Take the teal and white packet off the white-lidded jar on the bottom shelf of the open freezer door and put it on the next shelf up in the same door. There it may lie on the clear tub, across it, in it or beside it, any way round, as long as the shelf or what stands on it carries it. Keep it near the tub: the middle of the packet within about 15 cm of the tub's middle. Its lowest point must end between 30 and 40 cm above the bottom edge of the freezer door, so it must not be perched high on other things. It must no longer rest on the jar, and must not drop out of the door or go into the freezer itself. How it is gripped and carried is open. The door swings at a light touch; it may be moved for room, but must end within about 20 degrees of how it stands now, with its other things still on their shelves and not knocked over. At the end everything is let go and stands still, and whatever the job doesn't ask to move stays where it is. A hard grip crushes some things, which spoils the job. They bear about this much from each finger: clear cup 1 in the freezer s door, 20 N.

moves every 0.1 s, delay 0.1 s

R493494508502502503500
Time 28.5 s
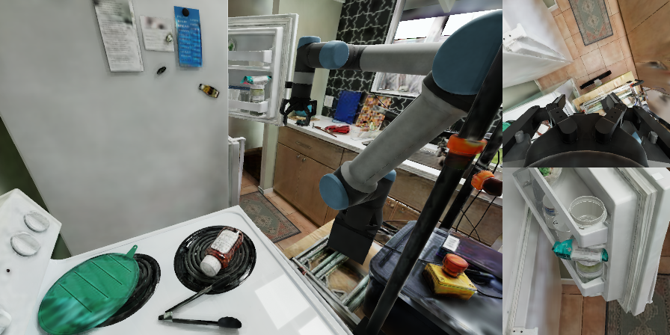C526 R550556460499600501599501513085

R487488517504504505500
R477478530507508510500
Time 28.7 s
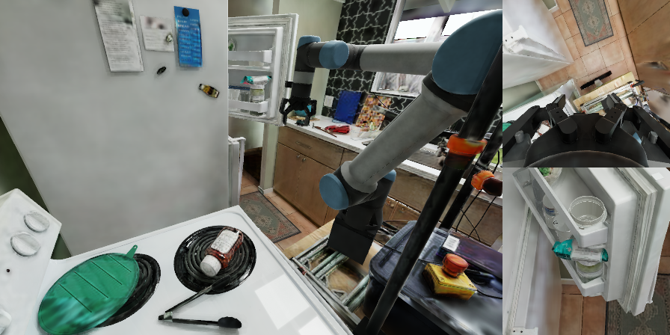C526 R549555462497600502599503512085

R472473536508510512500
R468469541509512515500
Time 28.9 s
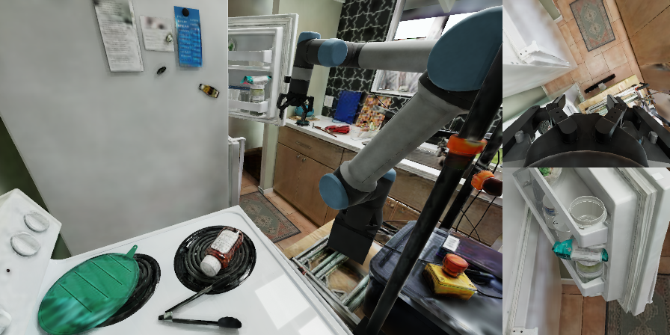C526 R545551467491599507599509508085

R467469542509512515500
R467469543510512515500
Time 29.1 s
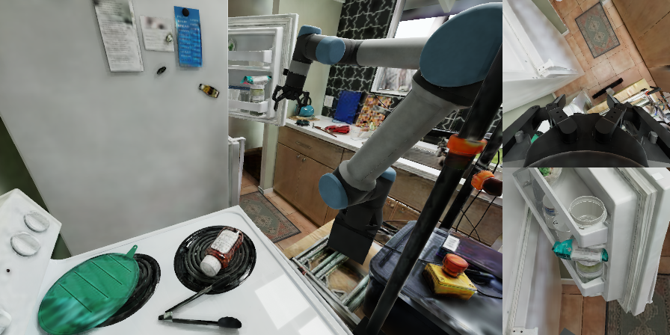C526 R539545474482598513598518501085

R467469542510512514500
R469470541510512514500
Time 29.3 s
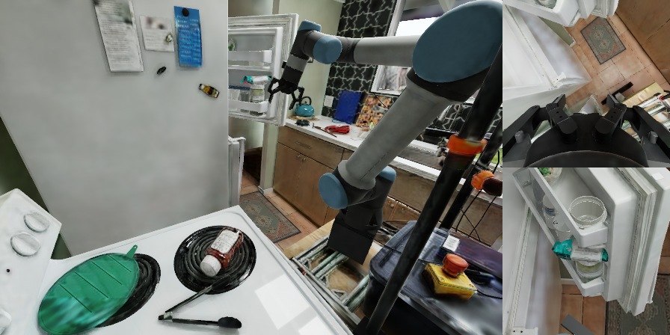C526 R533539482475594521596527495085

R469471540509512514500
R472474536509511515483
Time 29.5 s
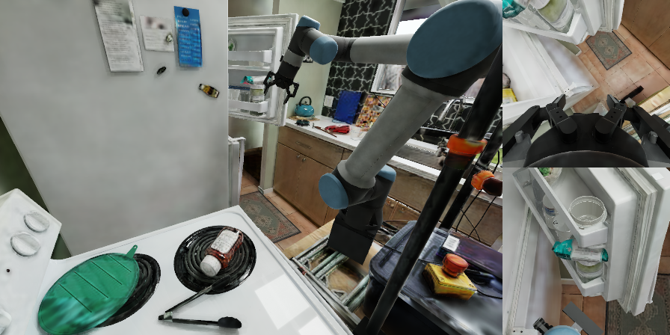C526 R527534490468590529593536490085

R475477531509511515483
R482487522510511515484
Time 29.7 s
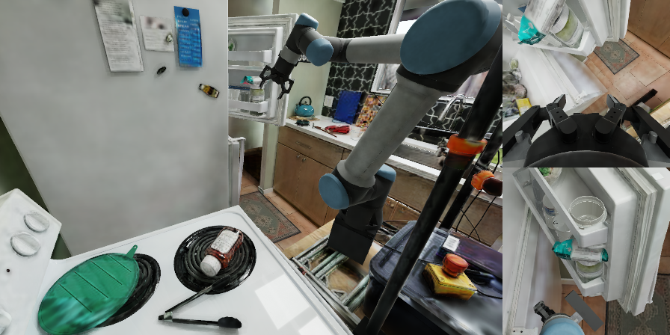C526 R522529496462585537588545486077

R486495517509512514500
R490502513509512514500
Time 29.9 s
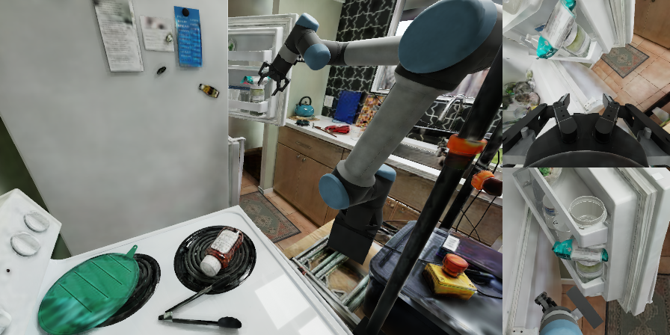C526 R518526500457579545582554483068

R490501513509512514500
R491502512509512514500
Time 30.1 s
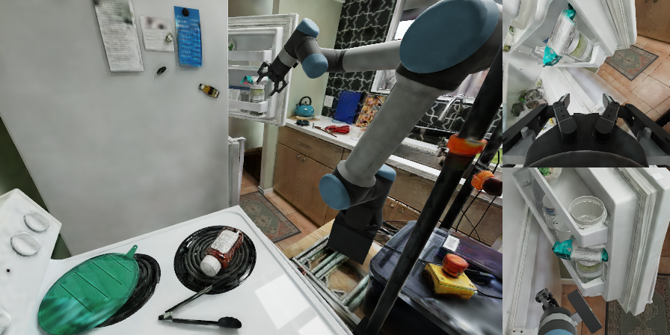C526 R517525503454572553575563480068

R490502512509511514500
R490503512509511514500
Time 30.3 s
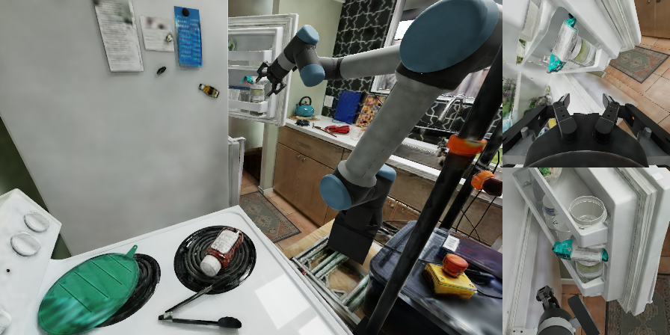C526 R515525505452564560568571479068

R490503513509511514500
R490503513509512514500
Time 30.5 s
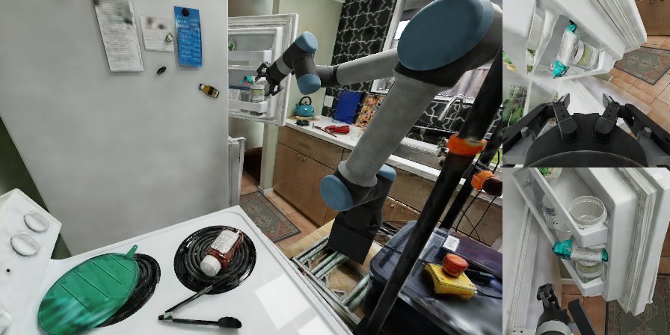C526 R513524508451555567559578479068

R491503513509512514500
R491503512509512514500
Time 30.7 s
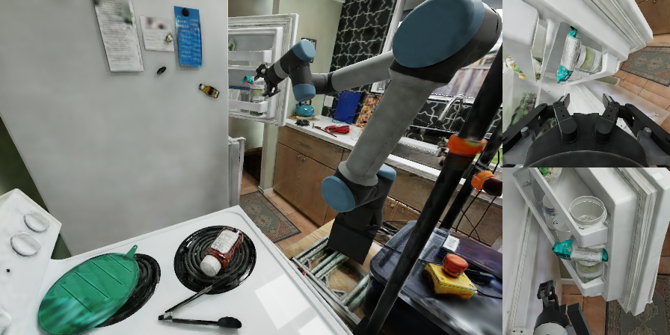C526 R512524510451549572553583480068

R491503512509512514500
R491503512509511514500
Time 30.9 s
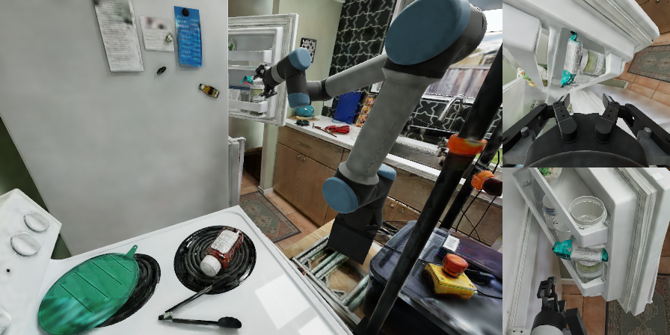C526 R509524512453537580541590482068

R491503511508510513500
R494504508505507509500
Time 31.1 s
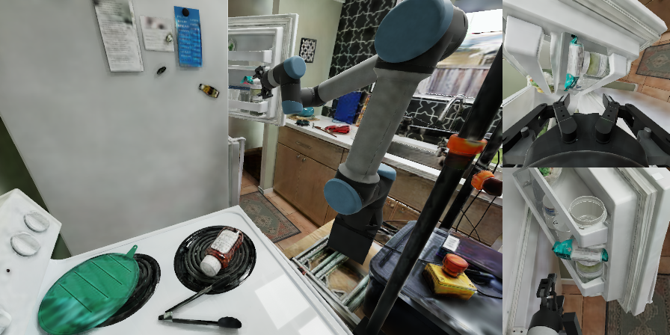C526 R508523515456528585531594485068

R492499509505508509500
R491493513507509511500
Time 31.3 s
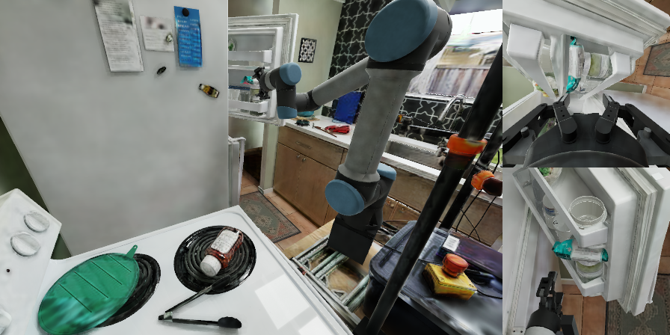C526 R507523516459523588525596487068

R488489516510512515500
R489490516510512515500
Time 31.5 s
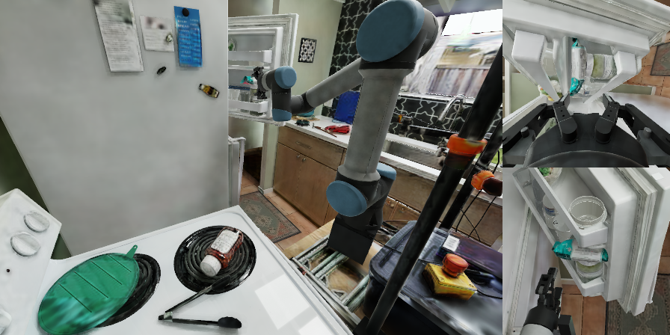C526 R505521519463515592517598491068

R490492513508510512500
R492493511506508510500
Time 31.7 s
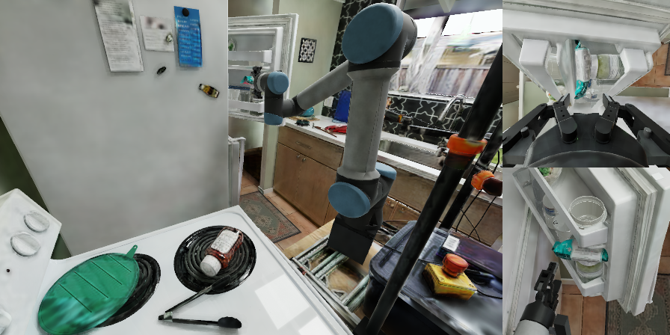C526 R503519522469506595507600496068

R495497505503504505500
R498500502501502502500
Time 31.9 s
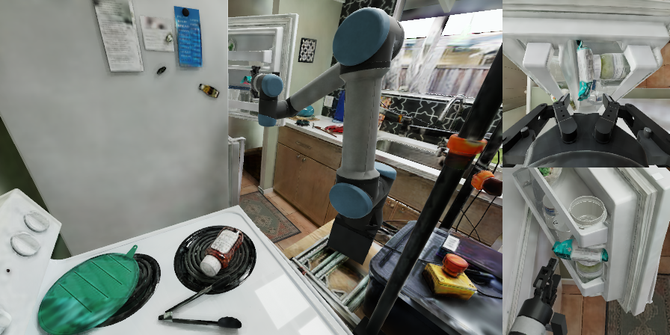C526 R501518523473501596501600499068

R500502500
hold
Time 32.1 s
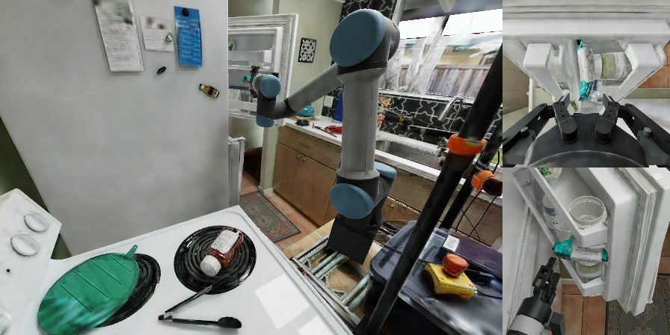C526 R501518524474500597500600500068

hold
R499502505
R498502511
R497501515500499500500
R497501516
